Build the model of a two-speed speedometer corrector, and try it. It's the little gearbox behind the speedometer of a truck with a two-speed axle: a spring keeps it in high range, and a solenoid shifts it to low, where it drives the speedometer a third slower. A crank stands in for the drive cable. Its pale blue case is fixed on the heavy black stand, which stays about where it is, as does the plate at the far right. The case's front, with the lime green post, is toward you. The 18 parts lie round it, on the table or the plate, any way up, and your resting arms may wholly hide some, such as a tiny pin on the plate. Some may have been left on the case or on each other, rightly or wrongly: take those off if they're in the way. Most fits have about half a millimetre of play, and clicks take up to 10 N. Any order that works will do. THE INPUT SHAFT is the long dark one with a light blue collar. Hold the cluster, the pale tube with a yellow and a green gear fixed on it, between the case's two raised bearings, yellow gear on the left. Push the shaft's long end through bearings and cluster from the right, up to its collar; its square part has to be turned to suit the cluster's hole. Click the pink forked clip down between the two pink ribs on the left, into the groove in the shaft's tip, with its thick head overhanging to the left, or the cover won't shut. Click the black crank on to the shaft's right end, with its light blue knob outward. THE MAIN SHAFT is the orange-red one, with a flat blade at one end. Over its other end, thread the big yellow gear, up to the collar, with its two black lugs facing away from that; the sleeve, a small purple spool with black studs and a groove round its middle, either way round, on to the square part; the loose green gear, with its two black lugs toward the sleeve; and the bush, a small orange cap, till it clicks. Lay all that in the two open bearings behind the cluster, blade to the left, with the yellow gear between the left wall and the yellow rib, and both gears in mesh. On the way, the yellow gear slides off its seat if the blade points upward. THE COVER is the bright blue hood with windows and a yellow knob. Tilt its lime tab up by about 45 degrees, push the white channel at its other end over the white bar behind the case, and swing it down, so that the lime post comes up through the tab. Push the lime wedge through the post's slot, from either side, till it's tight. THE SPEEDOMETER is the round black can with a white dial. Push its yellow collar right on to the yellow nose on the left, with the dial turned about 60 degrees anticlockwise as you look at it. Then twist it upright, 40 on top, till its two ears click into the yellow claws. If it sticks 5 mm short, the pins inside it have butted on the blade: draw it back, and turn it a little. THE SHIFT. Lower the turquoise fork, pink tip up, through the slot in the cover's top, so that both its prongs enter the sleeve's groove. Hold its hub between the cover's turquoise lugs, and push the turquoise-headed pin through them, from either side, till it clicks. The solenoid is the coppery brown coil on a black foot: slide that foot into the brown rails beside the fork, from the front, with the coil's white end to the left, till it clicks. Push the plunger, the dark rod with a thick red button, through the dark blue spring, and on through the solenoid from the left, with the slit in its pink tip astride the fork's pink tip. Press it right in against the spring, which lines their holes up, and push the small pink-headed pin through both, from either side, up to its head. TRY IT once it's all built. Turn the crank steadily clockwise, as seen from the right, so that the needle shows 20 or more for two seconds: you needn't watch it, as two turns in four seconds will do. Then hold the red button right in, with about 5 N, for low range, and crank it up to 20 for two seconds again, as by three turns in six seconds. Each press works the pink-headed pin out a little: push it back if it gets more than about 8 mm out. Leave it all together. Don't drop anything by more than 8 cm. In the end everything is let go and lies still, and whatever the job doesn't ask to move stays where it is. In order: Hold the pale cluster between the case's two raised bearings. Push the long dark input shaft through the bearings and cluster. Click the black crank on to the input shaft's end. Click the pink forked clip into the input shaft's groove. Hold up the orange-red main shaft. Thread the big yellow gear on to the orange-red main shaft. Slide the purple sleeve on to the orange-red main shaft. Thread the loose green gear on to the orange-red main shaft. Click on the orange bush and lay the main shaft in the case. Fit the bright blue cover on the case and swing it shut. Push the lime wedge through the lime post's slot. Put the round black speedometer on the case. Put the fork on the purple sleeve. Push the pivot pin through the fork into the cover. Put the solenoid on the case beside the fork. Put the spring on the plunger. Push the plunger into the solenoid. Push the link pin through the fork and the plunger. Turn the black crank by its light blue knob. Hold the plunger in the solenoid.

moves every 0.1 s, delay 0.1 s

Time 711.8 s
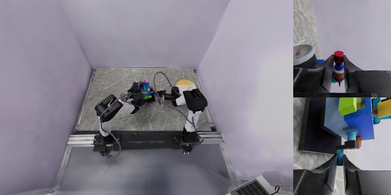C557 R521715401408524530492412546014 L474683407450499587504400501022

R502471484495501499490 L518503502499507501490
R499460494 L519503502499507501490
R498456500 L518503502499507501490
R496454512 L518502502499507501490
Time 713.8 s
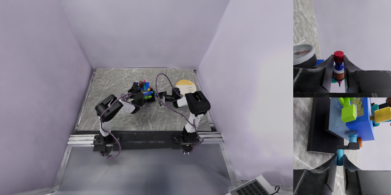C557 R521712397408527529491414549014 L474683407449499586503400501022

R498455498 L518502503499508502490
R496452511 L517502503499508502490
R494456523 L517502503499508502490
R494484526 L517502503499508502490
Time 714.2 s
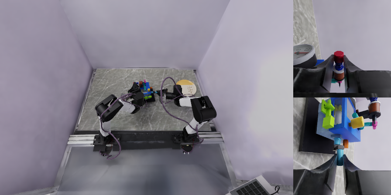C557 R521701400409528530490414550014 L474683407449499586503400501022

R493497530 L518502503499508502490
R494513530503499502490 L517502503499508502490
R495529524503499502490 L517502503499508502490
R496535515 L517502503499509502490
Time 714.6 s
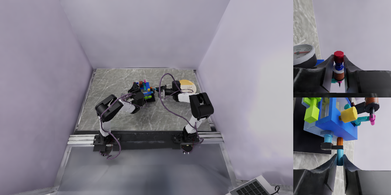C557 R519703407408526530491413548014 L474683407449499586503400501022

R498543504 L518502503499509502490
R499549493 L518502503499509502490
R501542490497500499490 L517502503499508502490
R502534480496501499490 L517502503499509502490
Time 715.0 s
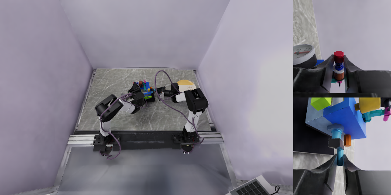C557 R519712408407523530492411544014 L474683407449499586503400501021

R503526472494501498490 L517502503499509502490
R504513466492502497490 L517502503499509502490
R504495464491501498490 L517502503499509502490
R503485472492501498490 L518502503499509502490
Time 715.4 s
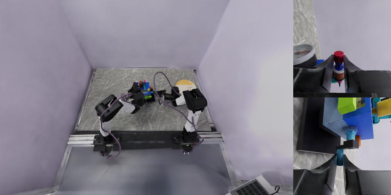C557 R520715402408524531492411545014 L474683407449499586503400501021

R502471482495500499490 L517502503499508502490
R499459492 L517502503499508502490
R498455498 L517502503499508502490
R496452511 L517502503499509502490
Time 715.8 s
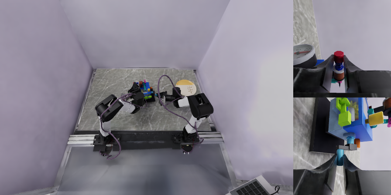C557 R522708396408528529490414551014 L474683407449499586503400501022

R494455523 L517502503499509502490
R494484527 L518502503499509501490
R493498531 L517502503499509501490
R493513530503499502490 L517502503499509502490
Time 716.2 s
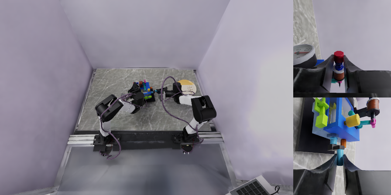C557 R520701404409528530490414551014 L474683407449499586503400501022

R495529524503499502490 L517502503499509502490
R496535515 L518502503499509502490
R498543503 L518502503499509502490
R500548493 L517502503499509502490
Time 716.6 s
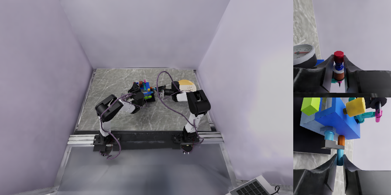C557 R519708409408525530492412547014 L474683407449499586503400501022

R500542490 L517502503499509502490
R502533480496500499490 L517502503499509502490
R503527472494501498490 L517502503499509502490
R505513466492502497490 L517502503499509502490
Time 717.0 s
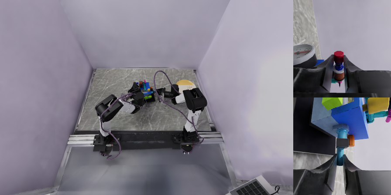C557 R520714406407522531493410543014 L474683407449499586503400501021

R504495464491501498490 L517502503499509502490
R503485473493501498490 L517502503499509502490
R501471483495501499490 L517502503499509502490
R499461493 L517502503499509502490
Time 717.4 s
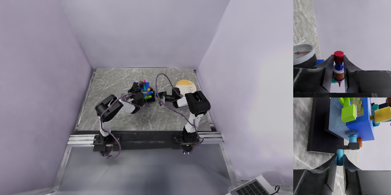C557 R521713398408527529491414549014 L474683407449499586503400501021

R498456498 L517502503499509502490
R498461503 L517502503499509502490
R496468512 L517502503499509502490
R496483513 L517502503499509502490
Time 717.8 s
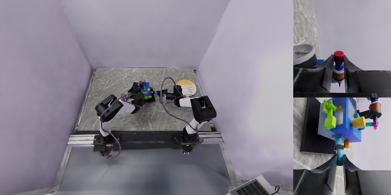C557 R521702398409526531491412547014 L474683407449499586503400501022

R496486509 L517502503499508502490
R496490511 L517502503499508502490
R496494512 L517502503499509502490
R496495514 L517502503499508502490
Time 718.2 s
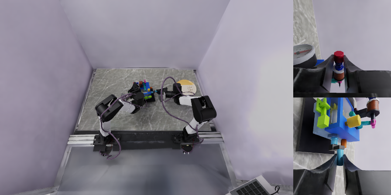C557 R521701400409528531491414550014 L474683407449499586503400501022

R496498514 L517502503499508502490
R496500512 L517502503499508502490
R496502511 L517502503499508502490
R497503511 L517502503499509502490
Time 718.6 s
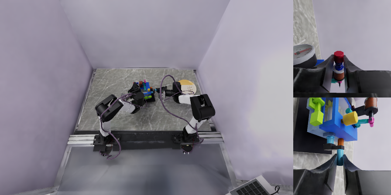C557 R520701403409527531491413549014 L474683407449499586503400501022

R497503509 L517502503499509502490
R497502507 L517502503499508502490
R498502505 L517502503499508502490
R498502504 L517502503499508502490
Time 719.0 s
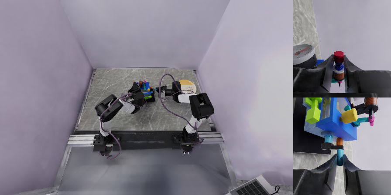C557 R520701405408526531491413548014 L474683407449499586503400501022

R498502504 L517502503499508502490
R498501503 L517502503499508502490
R498501503 L517502503499508502490
L517502503499509502490
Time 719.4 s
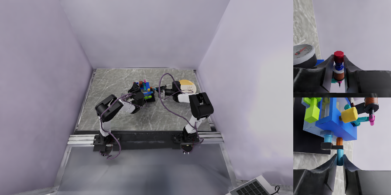C557 R519702406408526530491413549014 L474683407449499586503400501022

L517502503499508502490
L517502503499508502490
L517502503499508502490
L517502503499508502490
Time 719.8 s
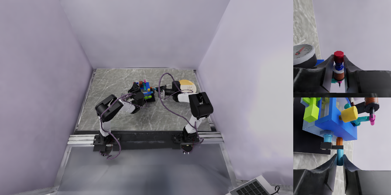C557 R519702406408526530491413549014 L474683407449499586503400501022

L517502503499509502490
L517502503499509502490
L517502503499508502490
L517502503499508502490
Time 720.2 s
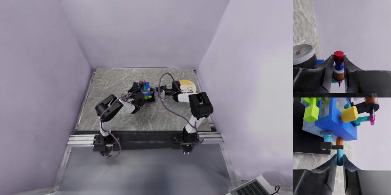C557 R519702406408526530491413549014 L474683407449499586503400501021

L517502503499508502490
L517502503499509502490
L517502503499509502490
L517502503499508502490
L517502503499508502490
L517502503499508502490
L517502503499509502490
L517502503499508502490
L517502503499508502490
L517502503499508502490
L517502503499508502490
L517502503499508502490
L517502503499508502490
L517502503499509502490
L517502503499509502490
L512502502499507501490
L508502502499506501490
L504502501500505501490
L500502501500504501490
L497501500500503501490
L494501499
L493501499500502501490
L490501499
L487501498500500501490
L485501497
L486500497
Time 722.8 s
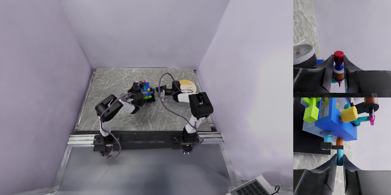C557 R519702406408526530491413549014 L474683407450499587502400500021

L486500497
L486500497
L486500497
L487500497
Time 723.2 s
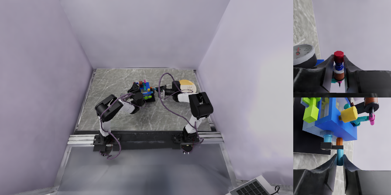C557 R519702406408526530491413549014 L474683407451499587502400500021

L488500498
L491500498499497501490
L494500498
L496500499
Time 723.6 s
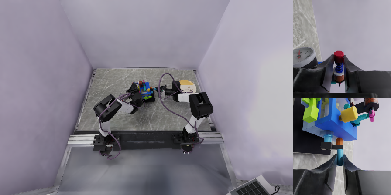C557 R519702406408526530491413549014 L472683407451499587503400500021

L496501499
L496501499
L496501499
L496501499
L497501499
L497501499
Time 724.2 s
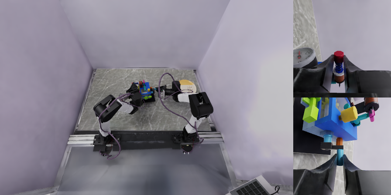C557 R519702406408526530491413549014 L472683407451499587503400500021

L497501499
L498501500
hold
hold
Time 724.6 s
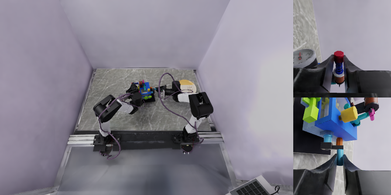C557 R519702406408526530491413549014 L471683407449499586504400501021

hold
R500500500500500500527 L501501501500501500517
R500500500500500500527 L501500501500501500517
R500500500500500500525 L501501500500501500516
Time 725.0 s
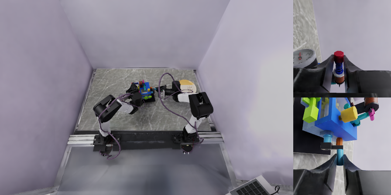C557 R519700407408525530492412547039 L471683407449499586504400502036

R501504497 L500499500
R501507496497500499500
R501507496497500499500
R501507496497500499500
R504504494497500499500 L501498501
R506502493 L500498501
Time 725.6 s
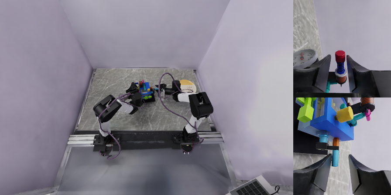C557 R519700407408525530492412547040 L471684407449499586505400502037

R507499492 L500497501
R508497492 L500498500
R509498491
R508500490
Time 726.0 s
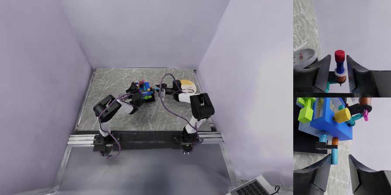C557 R520698406408525531492413548040 L471683407450499587504400501037

R508500492
R506501494
R505503495
R504504496
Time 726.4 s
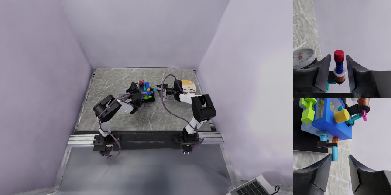C557 R521697405408526530492413548040 L471683407450499587503400501037

R503504496
R503504496
R503504496
R502503496
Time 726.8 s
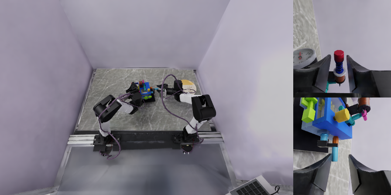C557 R522697404408526530491413548040 L471683407450499587503400501037

R501503497
R500502498
hold
hold
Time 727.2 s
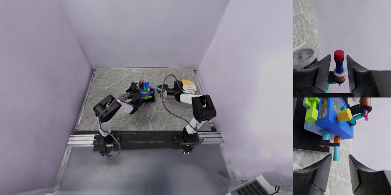C557 R522698404408526530491413549040 L471683407450499587503400501037

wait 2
R507491494 L499495488
R515482488 L499489476
R511490476500500500460 L498486472497502504500
R503502466500499500460 L497483475495503509500
R495517466498498499472 L494489484493503511500
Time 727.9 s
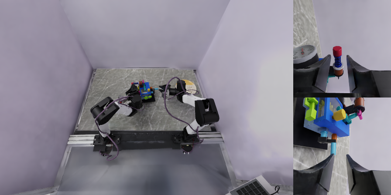C557 R527693399409525532492412547000 L472679400453499588503400500037

R484526473 L493498488490504516500
R475522482 L495504489487505520500
R473519488503501501500 L497505489487506520500
R471514494503503502500 L497503489486509523500
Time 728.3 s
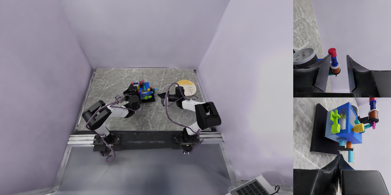C557 R521702387407527526488414550000 L468676396455500589514401507037

R471510501502505502500 L496504488485511525500
R479502506502506502500 L495505487483512528500
R488498509502506502500 L493505487483513528500
R498499511501506501500 L492507488482513529500
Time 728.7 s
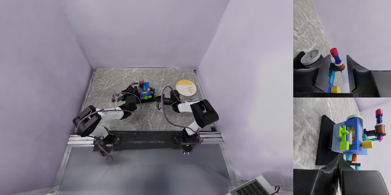C557 R513704384407526525489413548000 L467673392463502593531406515037

R501502510500506501500 L491511488481514530500
R501504508499505500500 L489513489481514531500
R500504507499504500500 L489514489481515531500
R500504506499503500500 L489513488482516531500
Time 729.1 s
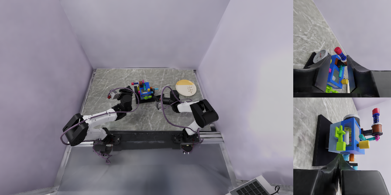C557 R514704386408525528491413548000 L463672388473508596552417521037

R500502504 L488513488482516531500
R500500503 L488511489483517530500
R499498501 L488509489484518529500
L488505490485519527500
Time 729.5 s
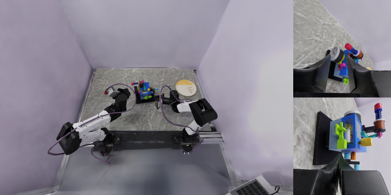C557 R514705387408525530492413549000 L458675385484518597572435524037

L489500490486520525500
L489496491488521524500
L489493491489522523500
L489494490490524522500
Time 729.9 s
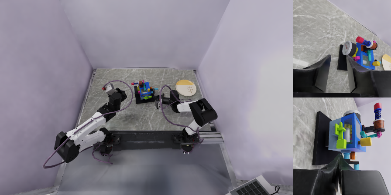C557 R514705387408525531492413549000 L452677381494529596587455519037

L489493490491525522500
L490492490492526521500
L492491491494528520500
L493490491495530518500
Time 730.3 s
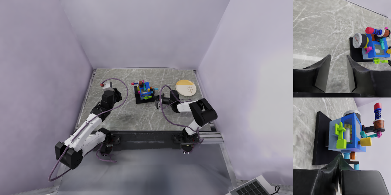C557 R514705387408525531492413549000 L445678378506540591597474505037

L493489491497531517500
L495487491499533515500
L498486491502533514500
L503485493503528510500
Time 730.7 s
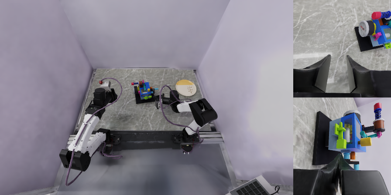C557 R514705387408525531492413549000 L439679375518547586598485488037

L505485494505527508500
L505484496506525507500
L502483498507524506500
L502484500507520505500
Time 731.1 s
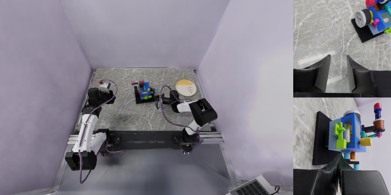C557 R514705387408525531492413549000 L438679373531549582595490469037

L504484500508521505500
L503484499510522504500
L501483499511522504500
L502483500510518503500
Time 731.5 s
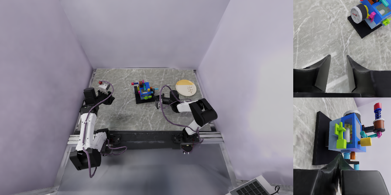C557 R514705387408525531492413549000 L436679372541547578590494456037

L507483501508514502500
L508483502506511502500
L506483503505507501500
L504484504505506501500
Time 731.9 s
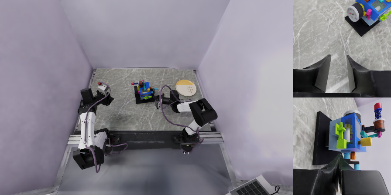C557 R514705387408526530492413549000 L436678371547545576586497449037

L504486504504505500500
L503488504504504500500
L502493502502502500500
L500497501
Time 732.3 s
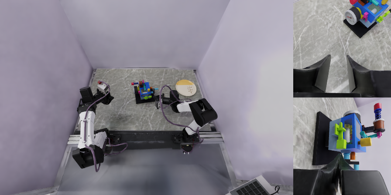C557 R514705387408525530492413549000 L437675372550543575584499445037

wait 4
R498500500
R496499500
R494499500
R492500500
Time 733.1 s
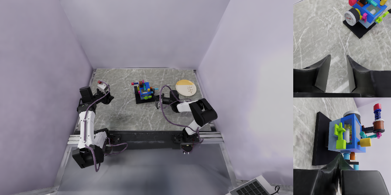C557 R513704387408525530492413548000 L437675372550542575583499445037

R493501500
R495502501
R496503503499503500500
R496503504499503500500
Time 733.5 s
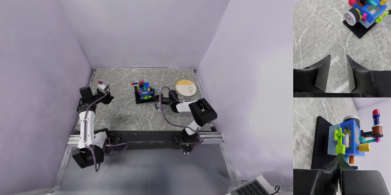C557 R511704386407525528491413548000 L437675372550542575583499445037

R494501501499501500500
R493500499499500501500
R492499496499498502500
R490498494499497502500
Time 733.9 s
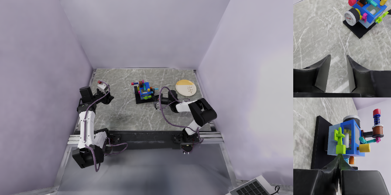C557 R510704386408525529491412548000 L437675372550542575583499445037

R489497492499495503500
R487496490500494503500
R486495489500494503500
R487495489500494503500
R487495490500494503500
R487496490500494503500
R487495490500494503500
R487495490500494503500
R487495490500494503500
R487496490500494503500
R487495490500494503500
R493497494500496502500
R500499498499499501500
R506501501499501501500
R511502504499503500500
R522502500497504500500
R532501495496505500500
R542498491490510501500
R546497487484514502500
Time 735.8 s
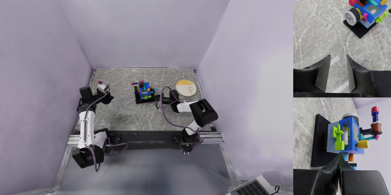C557 R516702386408524531494413549000 L437675372550543575584499445037

R544497485478517503540
R544500484473519504540
R544504484470520505534
R545508485468521505500
